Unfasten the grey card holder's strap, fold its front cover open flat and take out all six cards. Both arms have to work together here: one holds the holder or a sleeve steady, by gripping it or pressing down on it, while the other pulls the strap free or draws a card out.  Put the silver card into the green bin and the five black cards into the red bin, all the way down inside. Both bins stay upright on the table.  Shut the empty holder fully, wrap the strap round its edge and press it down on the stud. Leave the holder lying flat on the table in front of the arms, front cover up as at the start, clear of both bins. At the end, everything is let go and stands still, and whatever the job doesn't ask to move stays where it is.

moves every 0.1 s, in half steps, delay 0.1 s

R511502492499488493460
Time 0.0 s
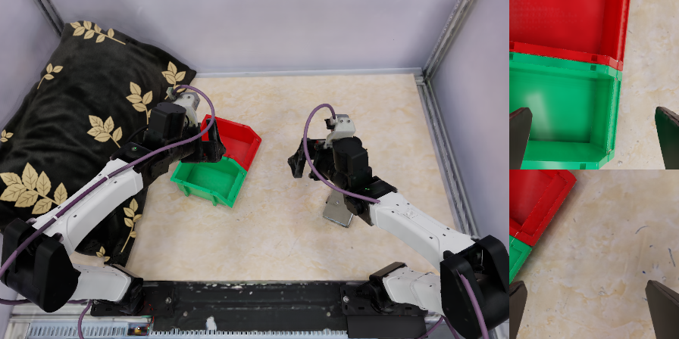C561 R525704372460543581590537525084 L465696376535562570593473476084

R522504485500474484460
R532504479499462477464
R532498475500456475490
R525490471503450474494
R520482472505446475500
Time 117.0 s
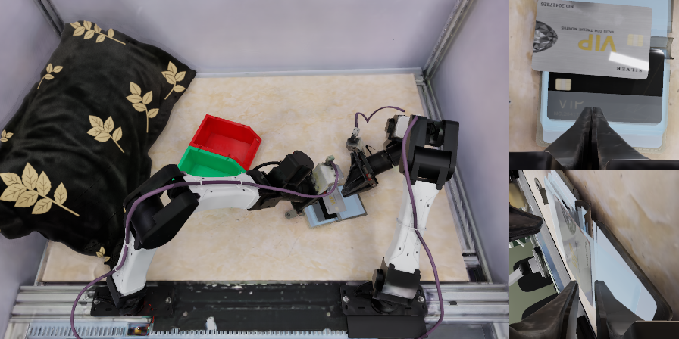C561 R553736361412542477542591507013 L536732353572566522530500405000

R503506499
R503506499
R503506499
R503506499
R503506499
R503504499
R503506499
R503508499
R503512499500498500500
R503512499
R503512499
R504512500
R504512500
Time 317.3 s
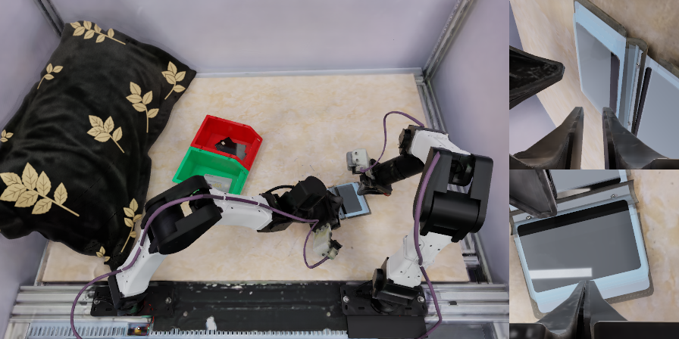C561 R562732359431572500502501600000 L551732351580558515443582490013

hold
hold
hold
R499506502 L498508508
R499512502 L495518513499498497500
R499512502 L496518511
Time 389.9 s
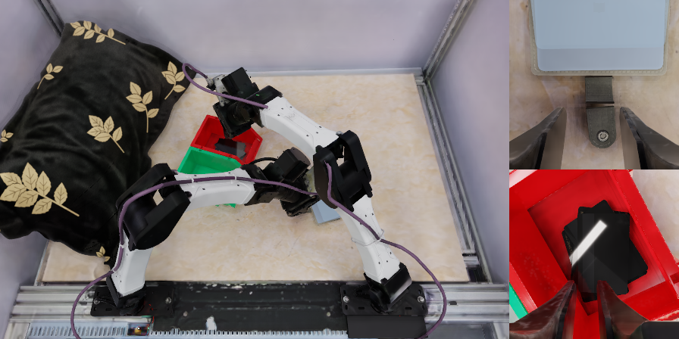C561 R473717401450577538574516565010 L527733352563575517525500403036

R555452487476512510491
R574444486469514515500
R584444485467518518500
R572460478468514517500
R576480471464514516500 L494516494
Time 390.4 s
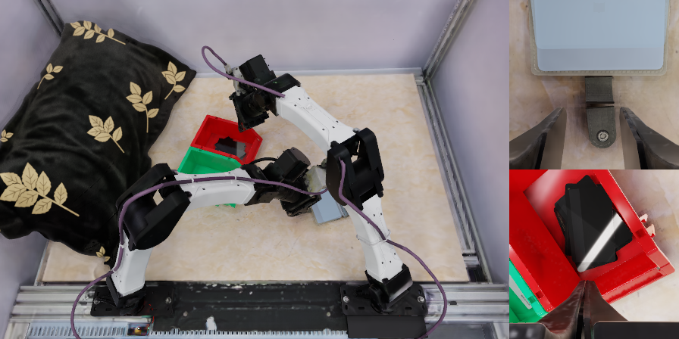C561 R486709401448579534579529554000 L527733352563575517525500403036

R576496462460512514500 L488530489
R569506463460510514500 L484538487
R578506463463510514500 L484538487
R581500465466510516500 L492524493
R579500461468508517500 L497516498
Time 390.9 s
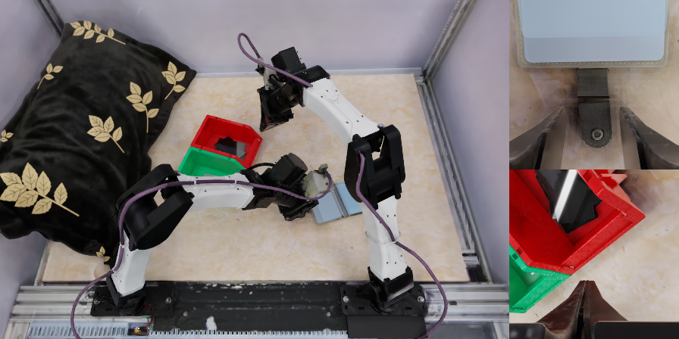C561 R500709398446580525581543539000 L526737350564575517525500403036

R579498464468508517500 L495514497
R581500465470508518500 L493518496
R583506461468508517500 L491522495
R587508459468506517500 L491520495
R587506459470506518500 L490518494
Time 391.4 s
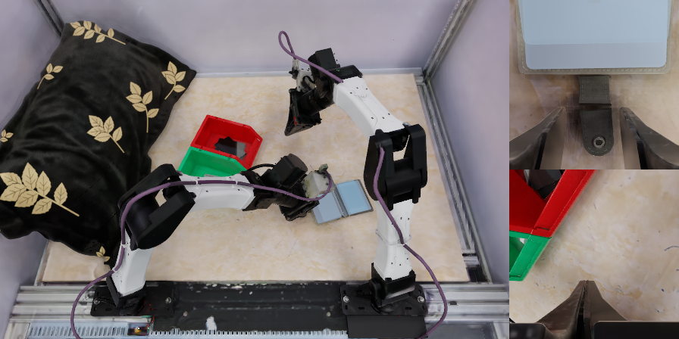C561 R518710395442580519581553523000 L527738351564574517525500403036

R585504458471504518500 L490514494
R582506454471502518500 L490512494499500502464
R582504456471502518500 L490512494498500503464
R580504455471502520500 L490512494498500503476
R580508451471502520500 L490510497498500503481
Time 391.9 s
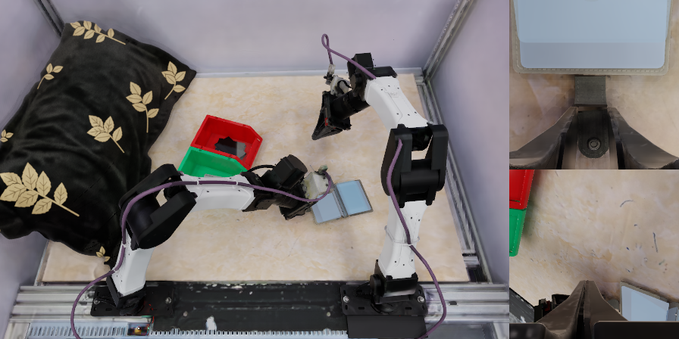C561 R536711393439578514579561509000 L527739350565574517525500403020

R579514448470502522500 L491510495498500503481
R575520448469502524500 L491510495498500503481
R570532440472500526500 L491510495
R564544435475500529500 L491510495
R559550430478498531500 L491508495
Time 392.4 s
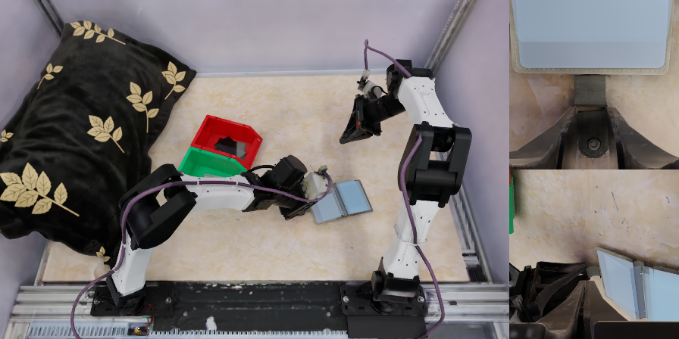C561 R554712387434574512575566498000 L527739350565574517525500403020

R557548431483498534500 L491504495499500497490
R555544434488498534500 L491500495502500492490
R552544435491498536500 L491496495503500486490
R548548433490496538500 L491492495502502483490
R544548433492494539500 L492486498501502482490
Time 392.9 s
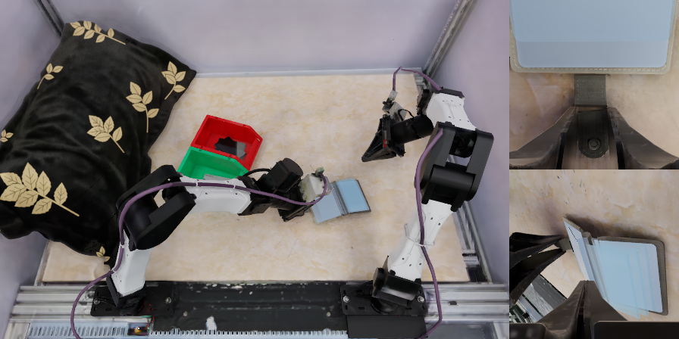C561 R569720378427567512567574495000 L526739350569570520525502403020

R538546436492494539500 L491484495500502484490
R517530448492494535500 L494484494498502487490
R504526456493492533500 L495482493498502487490
R492524461494490531500 L494480494497502489490
R491526463492490532500 L494480494499502490490
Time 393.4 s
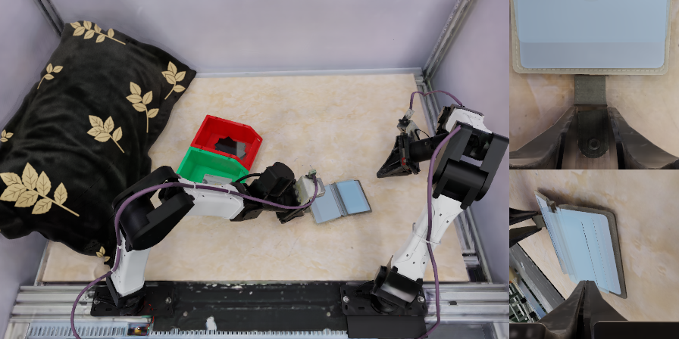C561 R577728371420560510560580499000 L526739350575563520525502403020

R494526465490492531500 L494478494499502490490
R495518468489494528500 L497478498500500491490
R496510475491496525500 L496478500500500491490
R496504479492496523500 L496476503499500493490
R496502482492498523500 L496476503499500493490
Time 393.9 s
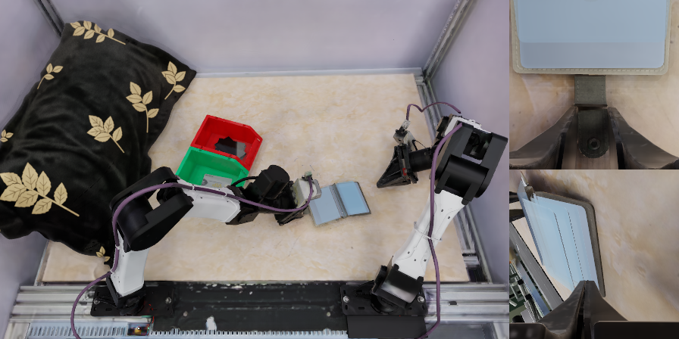C561 R578734366416555504555584502000 L526739349577560520524501403020

R496500486490500522500 L496476503498500495490
R493496487489502519500 L496470503502500485490
R491492491490502517500 L496466503504500477490
R491488491490502517500 L496464503504500480490
R491488491490504517500 L501466507503500486490
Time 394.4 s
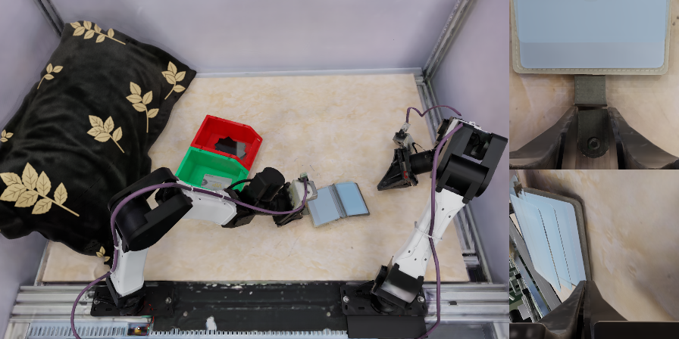C561 R578735366415553503553585503000 L525739348581555520524500403020

R490488492489504517500 L504468509501500489490
R490490492489504517500 L502468508502500492490
R490488492491504513500 L502468508502500492490
R492488493492502510500 L503468511502498492490
R496488495495502504500 L503470511501498494490
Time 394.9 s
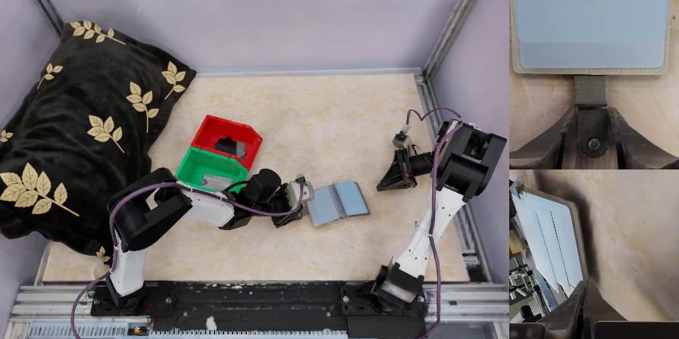C561 R577734365412548502548588499000 L524739347582554520524499403020

R497494498 L505470512503498495490
R500498500 L506472510503500495490
L508478507503500495490
L508488507
L507494504
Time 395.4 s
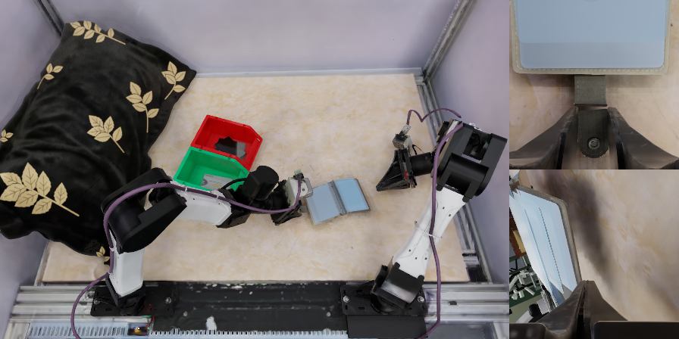C561 R577733365411546502546589498000 L524735348583552520524499403020

L506496506
L507496504
L507496504
L505496503
L503500502
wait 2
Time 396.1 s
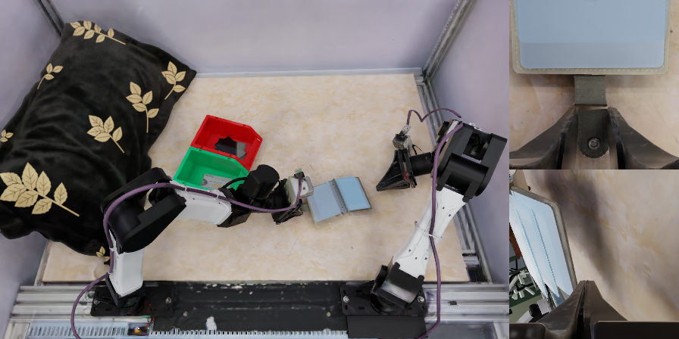C561 R577733365411546502546589498000 L525734349583551520524499403020

hold
hold
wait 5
R487508495
R474518493
R460522489
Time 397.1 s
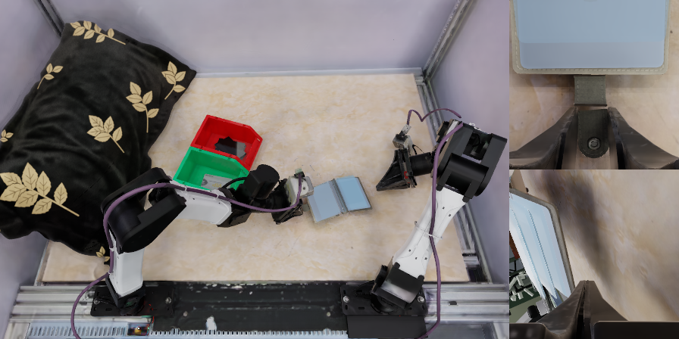C561 R577735364412547502547588497000 L525734349583551520524499403020

R452520492
R444512499 L502512501498500517490
R441504504 L503520502493500533490
R457498508505502503500 L501530503490500547490
R474496511505504503500 L488550493486500558490
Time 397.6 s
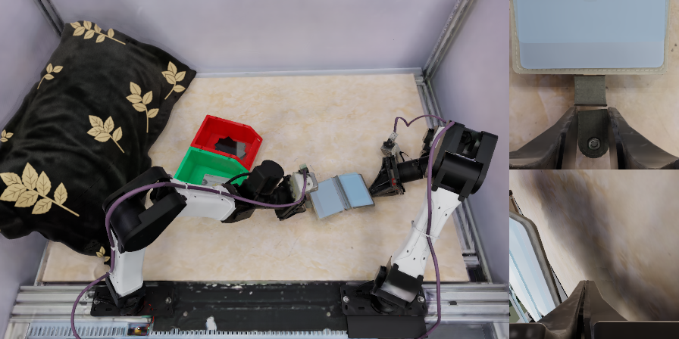C561 R568738361413549500549587497000 L529731352581555521525500403020

R485494510504504505500 L472562480486500554514
R482490504501504507500 L468556475489502540513
R482486499498504508500 L466542474494502527513
R482488499498502508500 L465536481495502522500
R484488500501502507500 L469532485497502519500
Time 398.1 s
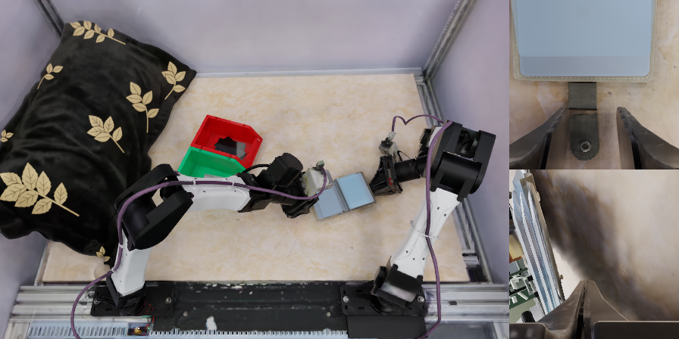C561 R568739362413549502548587498000 L529735352572567518526499403032

R490490501 L471530486497502519500
R494492499 L476526486498502515500
R498496499 L485504490498500512500
L493482492498500508500
L513474501499498497500
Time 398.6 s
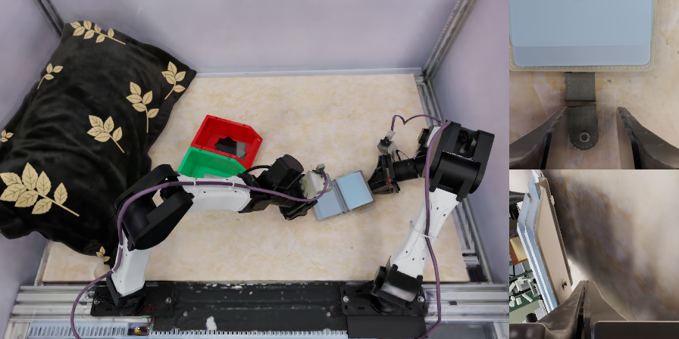C561 R566738363412547503547588499000 L527737350567572518525500403032

L536468509502496485500
L558470516506494473500
L571474521508492465500
L565478522507492467500
L551488519506494473488
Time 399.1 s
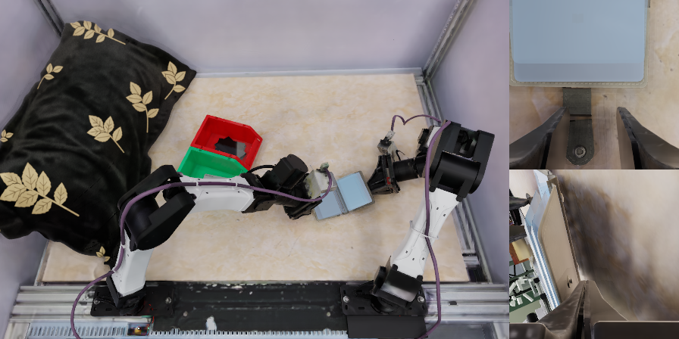C561 R566738363411546503546589498000 L532736351571567520526501403032

L537492516504494480488
L531498515503496481491
L526504510502496485500
L521504507502498488500
L518504505501498489500
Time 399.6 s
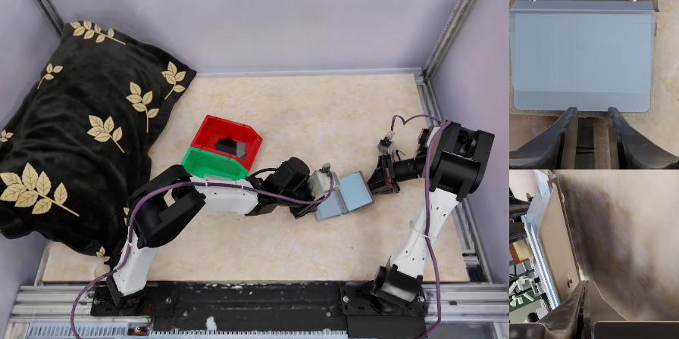C561 R566738363411546503546589498000 L535739353574564521527501404020

L516504504501498489500
L513506505501498489500
L514512503500498491500
L511520501499498493500
L505522498498498495500
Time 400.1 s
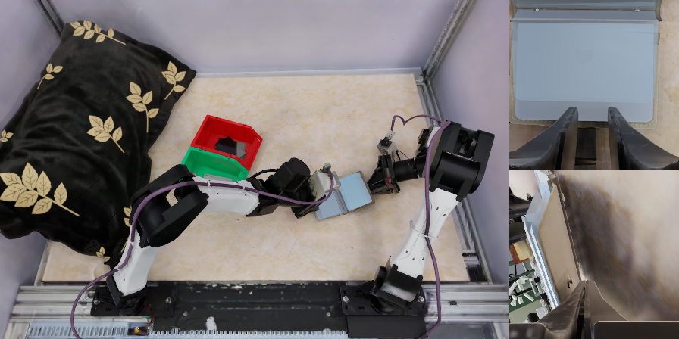C561 R566737363411546503546589498000 L537738354576561523527502404020

L502522497
L498524495
L497524494
L497524494
L495522493
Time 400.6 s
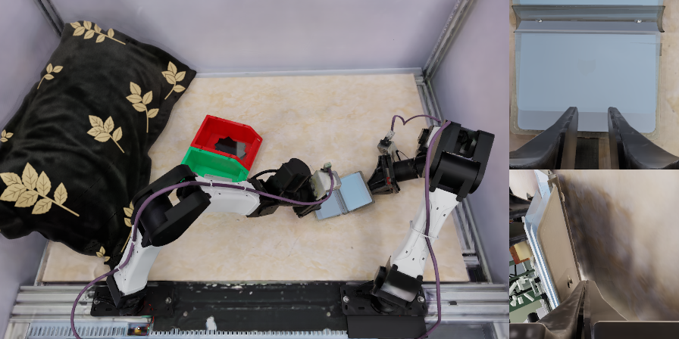C561 R566737363411546503546589498000 L538738354578558524528502404020

L492522493495498502500
L490522492495500504500
L489522491494500506500
L489522491494500506500
L489522491494500506500
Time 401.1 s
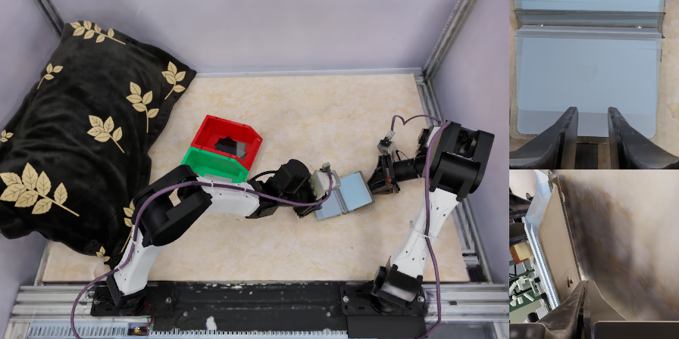C561 R566737363411546503546589498000 L539738355579557524528502404020

L489522491494500506500
L489522491493500508500
L489522491495500509500
L489522491495500509500
L489522491495502509500
L489520491495500509500
R498478508 L489520491495502509500
R496454516 L489522491495502509500
R482436513 L489522491495500509500
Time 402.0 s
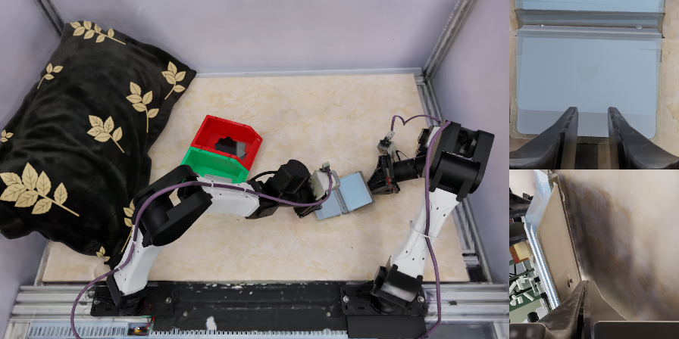C561 R566737362411546502546589497000 L539738355579556524529501404020

R470422513 L489520491495500509500
R452426508504496497500 L489520491495502509500
R438438500500492500500 L489520491495502509500
R430460491496490503500 L485490494495502509500
R429474488493492505500 L481462497495502509500
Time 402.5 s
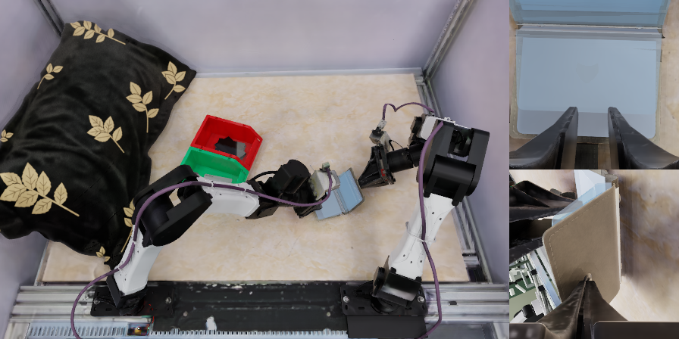C561 R558727363413549497549587505000 L538738354579557524529501404020

R440482489493496505500 L481452497496502507500
R435490494497500505500 L469454499493504517510
R434496500502506505500 L453456499492506527510
R429506504504510505500 L441456499490508538508
R426514509509510505500 L434456500491510541500
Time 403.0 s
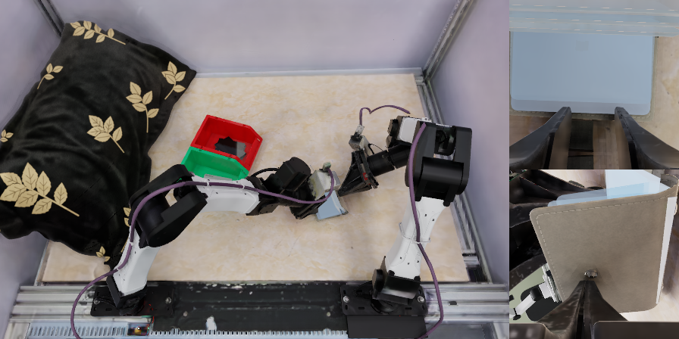C561 R546727356413548488549587501000 L534738352571568519527499404030

R441526520509510505500 L442456502494508531500
R456534526510512506500 L453458506497504519500
R475524532510512506500 L466458508500502509500
R499518534510510506500 L474458511
R515510536510508506500 L475458511
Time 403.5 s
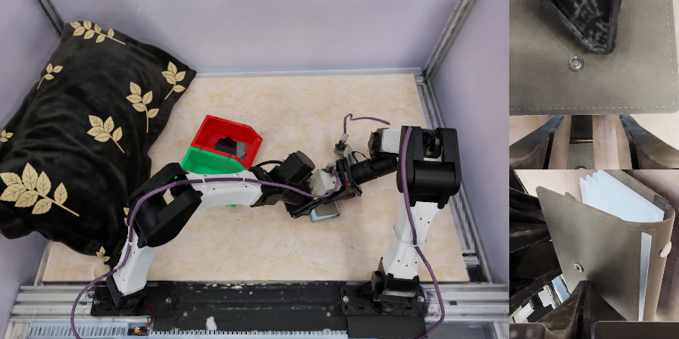C561 R538732355414550489550587502000 L530738351563576514523499403030

R522510535508508507500 L477456512
R525510534506506506500 L482458513
R525510532506506506500 L496462511
R519510527506504506500 L510468510506500494500
R512514523504504505500 L522472510508502490500
